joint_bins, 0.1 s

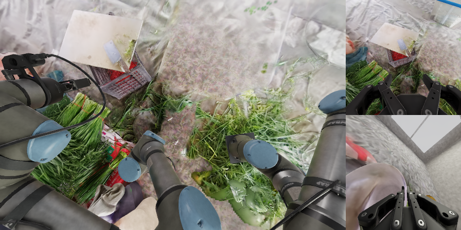R joints -137 -67 -132 -95 34 71, -103 -712 451, -77 -40 -49, -63 43 65, 8. L joints -45 -54 -111 -84 72 40, 373 365 615, 48 2 -87, 1 -100 -1, 88. Camera 142 -17 1049, 13 11 -99, -14 -98 -13

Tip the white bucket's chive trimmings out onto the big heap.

130 129 127 132 129 124 0 128 128 128 128 128 128 255
